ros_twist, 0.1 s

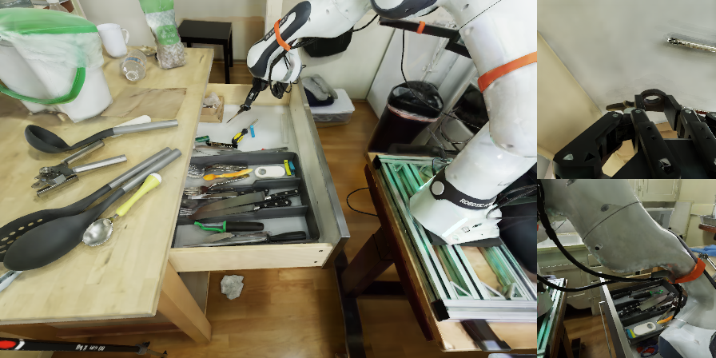R 565 -537 -140, 40 -13 -91, 27 96 -1, 29. Camera 486 372 419, -3 -66 -75, -100 -2 5

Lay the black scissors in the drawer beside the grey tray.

twist: {linear: {x: 0.001, y: 0.002, z: -0.044}, angular: {x: 0.00, y: 0.00, z: 0.00}}
gripper: {position: 0.000}
